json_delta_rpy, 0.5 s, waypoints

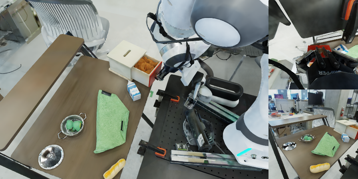R 395 -208 56, 42 -9 -90, 21 98 0, 24. Camera 268 421 794, 23 -55 -80, -93 -38 0

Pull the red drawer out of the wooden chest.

{"arm": {"position": {"x": -0.7, "y": -0.4, "z": 0.6}, "rotation": {"roll": 0.2, "pitch": 0.2, "yaw": -0.1}, "grip": 0.49}}
